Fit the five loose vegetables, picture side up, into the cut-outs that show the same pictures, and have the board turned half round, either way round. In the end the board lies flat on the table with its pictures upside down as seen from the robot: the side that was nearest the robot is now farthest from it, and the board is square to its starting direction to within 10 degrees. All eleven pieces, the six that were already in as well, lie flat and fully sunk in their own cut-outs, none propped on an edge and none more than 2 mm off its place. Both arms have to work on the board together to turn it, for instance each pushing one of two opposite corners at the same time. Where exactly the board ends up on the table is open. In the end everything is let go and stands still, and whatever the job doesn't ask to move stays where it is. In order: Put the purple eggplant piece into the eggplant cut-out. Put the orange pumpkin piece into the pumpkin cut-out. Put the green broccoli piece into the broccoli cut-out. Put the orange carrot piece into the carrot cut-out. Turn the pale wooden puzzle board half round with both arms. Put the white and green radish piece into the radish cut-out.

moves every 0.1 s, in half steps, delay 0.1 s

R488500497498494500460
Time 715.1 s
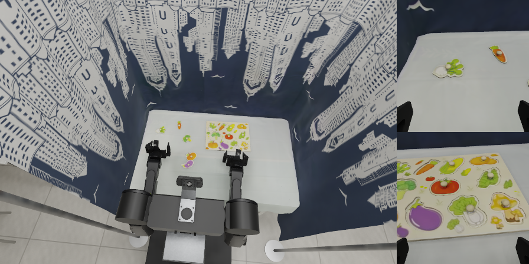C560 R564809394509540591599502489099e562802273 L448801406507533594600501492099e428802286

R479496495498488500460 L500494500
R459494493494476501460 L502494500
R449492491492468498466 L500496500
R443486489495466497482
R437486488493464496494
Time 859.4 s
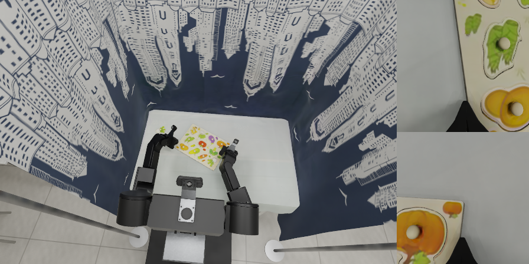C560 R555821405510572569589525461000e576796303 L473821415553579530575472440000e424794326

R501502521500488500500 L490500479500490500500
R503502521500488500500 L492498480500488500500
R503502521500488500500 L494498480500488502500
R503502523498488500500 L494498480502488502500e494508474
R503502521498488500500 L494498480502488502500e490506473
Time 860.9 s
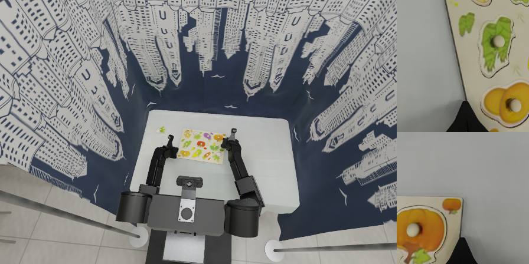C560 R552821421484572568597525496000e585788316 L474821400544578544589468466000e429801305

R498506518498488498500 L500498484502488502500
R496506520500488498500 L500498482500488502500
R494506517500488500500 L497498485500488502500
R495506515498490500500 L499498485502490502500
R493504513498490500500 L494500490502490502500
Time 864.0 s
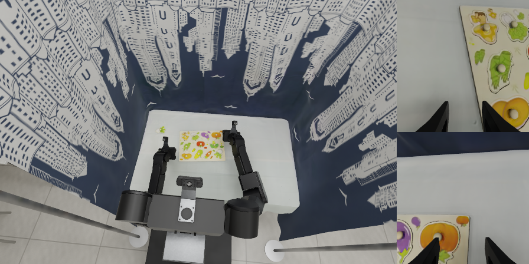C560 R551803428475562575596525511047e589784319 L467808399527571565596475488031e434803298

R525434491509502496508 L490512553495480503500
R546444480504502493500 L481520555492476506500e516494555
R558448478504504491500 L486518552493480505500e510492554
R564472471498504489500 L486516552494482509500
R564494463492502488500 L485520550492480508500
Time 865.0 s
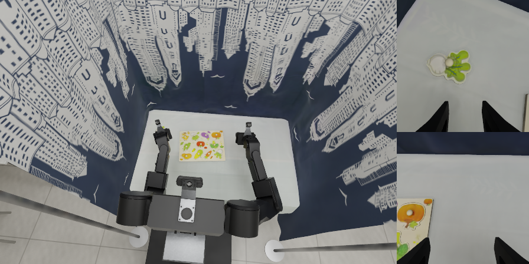C560 R573790415486567573599512508059e604778308 L450806427487574566594489531031e440797325

R552500469493504494500 L481522555488480508500
R543498475494502492500 L485524548488482506500
R528494486 L500526527489490504500
R515504489 L509538514490494500500
R508512492 L506542510492494500500e502490517
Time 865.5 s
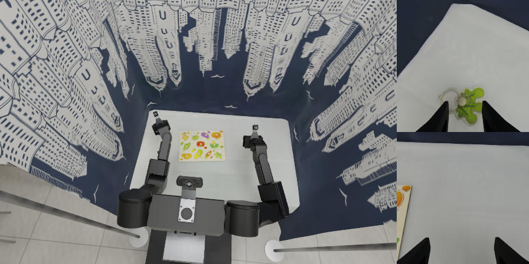C560 R583790409491570570600507505059e609775303 L443805439472575560589497545031e441791339

R508516490 L504542509492494500500e500488518
R512512494 L506534510494496501500
R513508495 L501528506494498501500
R511506496 L504530499492500498500
R509502496 L506532493495500497500
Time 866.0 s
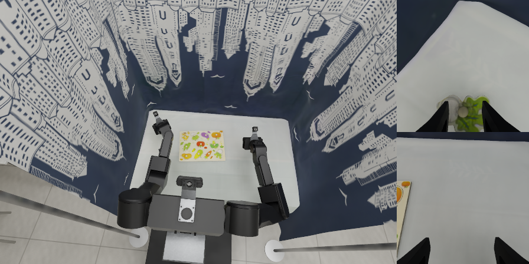C560 R582793408491570570600507506059e609776301 L441810441467575557586499550031e442789342

R509500498 L504532491
R509502498 L505536489494502499500e489502495
R511502498 L503538486492502498500e487502495
R508502500 L499530487493502503500
L505528489494500501500
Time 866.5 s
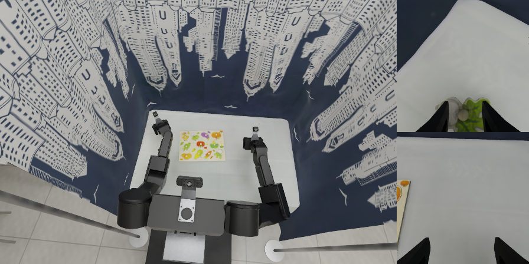C560 R583792407491571570600507506059e610775300 L441811442468575558586498550031e440788342

L509528488494502499500
L511528488494502499500
L511528488494502499500
L509526488494502499500
L507522489
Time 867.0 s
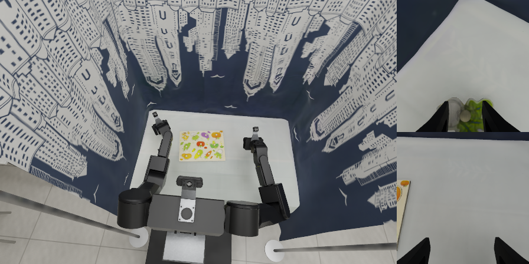C560 R583792407490571570600507506059e610775300 L440812441468575557586499551031e440788342

L506514493
L505504497
hold
hold
L504510499
L506516499
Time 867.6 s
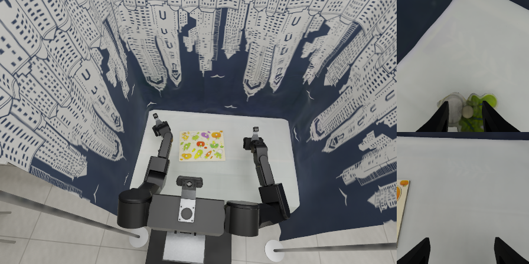C560 R583793407490571570600507506059e610775300 L441814440468576556586499550031e440789341

L509522496
L511518496
L513516497
L510516500
L509518498
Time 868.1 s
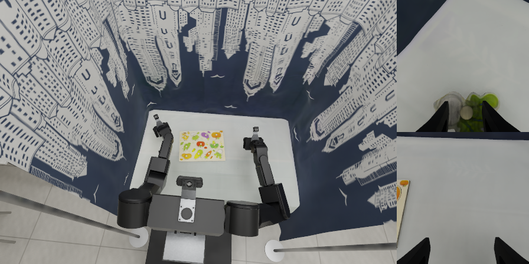C560 R583793407490571570600507506059e610775300 L441817440467576557587500550031e440789341

L509520498e497498503
L509514498e495496505
L502506500
L496502501
L492502500
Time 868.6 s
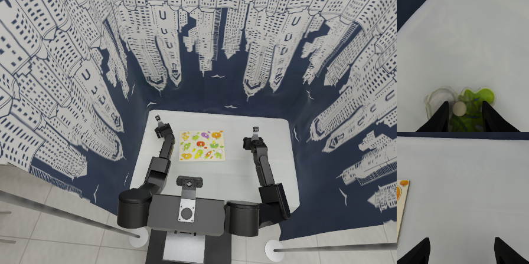C560 R583793407490571570600508506059e610775300 L444820440469576557587498550031e441789341

L494502501
L494502501
L494500501
L494500501
L494500501
L494500501
L494500501
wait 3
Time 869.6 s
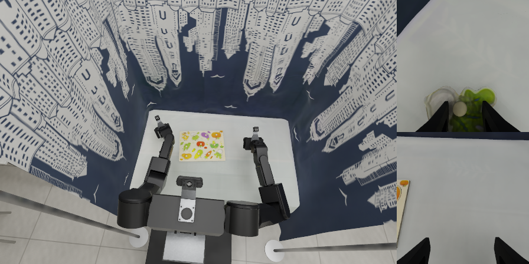C560 R583793407490571570600508506059e610775300 L443820440468576557587499550031e440789341

hold
L495496503
L489492504
L489494502498500500476
L493494503500500500476
L502496502502500500488
L506496501
L508496502
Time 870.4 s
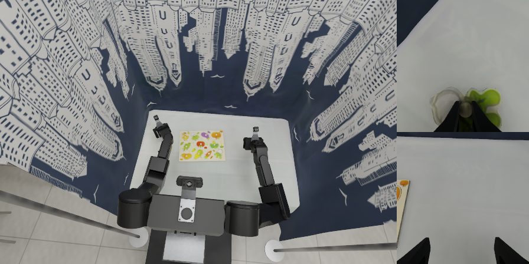C560 R583793407490571570600508506059e610775300 L441820440468577556587500550011e439789341

L508496502
L508496502500500498504
L508496502
L505496503
L503496503
L503496503500500500490
L503496503502502500504
L502496502
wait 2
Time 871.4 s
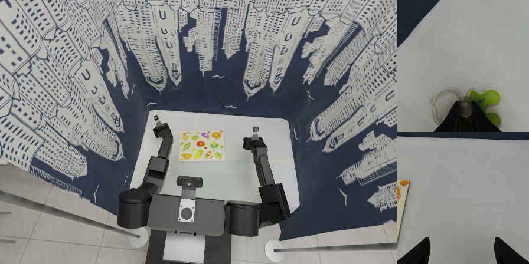C560 R583793407490571570600508506059e610775300 L440820440468577555586500550011e439789341

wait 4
L502482500503500503500
L502462500509500506500
L524452495513514507500
L544456485513528505500
L550482468505536503500
L543498465502538502500
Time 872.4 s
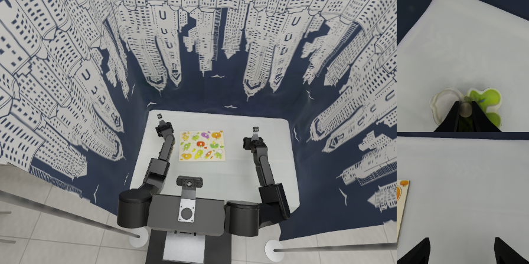C560 R583793407490571570600508506059e610775300 L448813440475573564592499538011e438790339

L543496471502536502500
L549494472502536502500
L556496472502538502500
L550498468502538502500
L549502466500538502500
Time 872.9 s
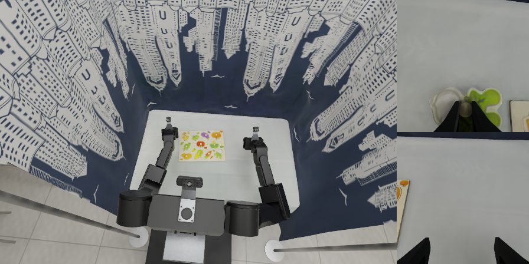C560 R583793407490571570600508506059e610775300 L463812434498572569600499505011e432793332

L548500468502538502500
L550500468502538502500
L548500468499538504500
L550502468499538504500
L550500470502538502500
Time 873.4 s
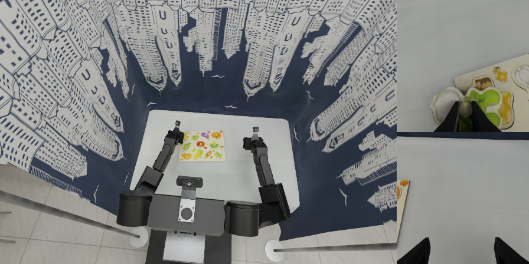C560 R583793407490571570600508506059e610775300 L478812427522573565595499470011e427793331

L551500473502538502490
L548496476502536502490
L550496478502536502504
L551490485503538503500
L548490488503538505500
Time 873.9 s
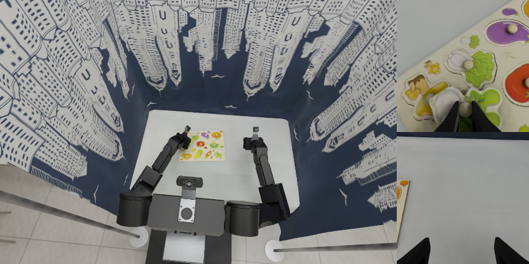C560 R583793407490571570600508506059e610775300 L494813418543573553579498438011e424791333

L544496485503536505500
L544506485501534504500
L545508483499536506500
L546504486499536506500
L548502488501536504500
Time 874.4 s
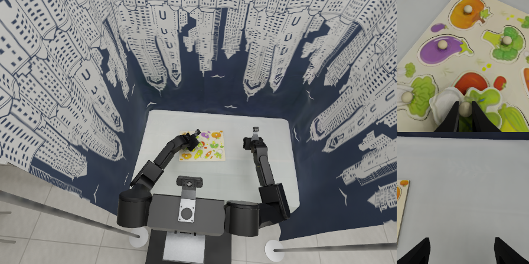C560 R583793407490571570600508506059e610775300 L508812411558573535552499415011e425786340

L553504485502536502500
L555506484499536504500
L564502482497536503500
L568498482500538502500
L566500482500538502500
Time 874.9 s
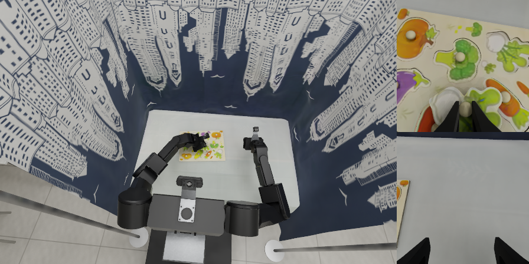C560 R583793407490571570600508506059e610775300 L521812405566574514520501402011e429780351

L561502483499536504500
L559502485499534504500
L554502486500532502500
L536504494501520504500
L523516499501512506500
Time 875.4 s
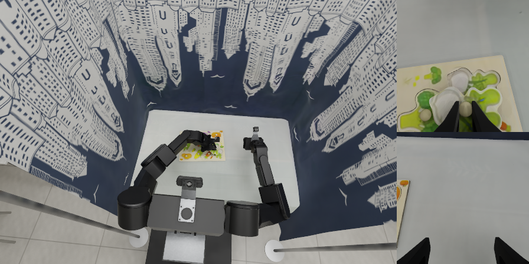C560 R583793407490571570600508506059e610775300 L536811399568573492489500401011e441771361

L520520494501510504500
L520518494501510504500
L520510494502510502500
L512504503503504503500
L507508506
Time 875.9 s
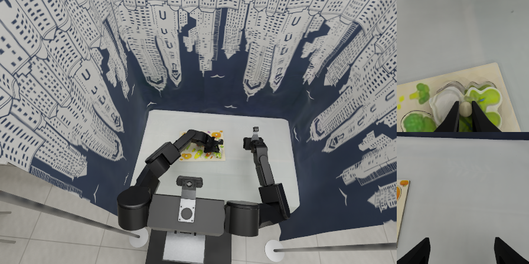C560 R583793407490571570600508506059e610775300 L540814396566574486480500402011e446768363

L506512501
L507516497
L510518494
L508516494
L505512495
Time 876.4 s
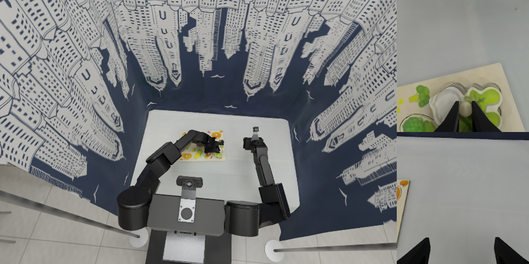C560 R583793407490571570600508506059e610775300 L541816397566574487480501402011e447768364

L503510497
L503510497
L503508497
L503508497
L503506497
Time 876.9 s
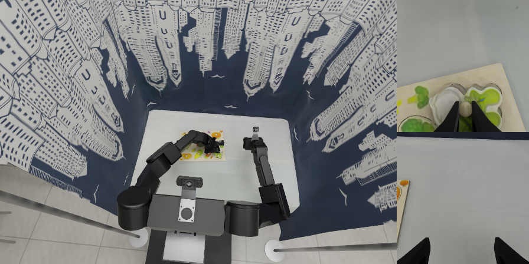C560 R583793407490571570600508506059e610775300 L541816396566574488480502402011e448768364

L502504498
hold
hold
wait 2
L501506496
L503512495
